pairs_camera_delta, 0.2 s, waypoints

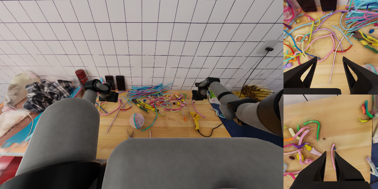R 450 41 772, 4 47 88, 98 13 -12, 23. L -218 38 663, 3 34 94, 100 7 -6, 74. Base. Camera 631, -1 -70 -71

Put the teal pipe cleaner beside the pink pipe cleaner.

R: position x=-9 y=-26 z=-27 rotation rx=+6.1 ry=-0.7 rz=-2.2 grip=+1 | L: position x=+0 y=+0 z=+0 rotation rx=+0.1 ry=+0.0 rz=+0.0 grip=+1 | base forward=+0 left=+0 turn_left=+0.1
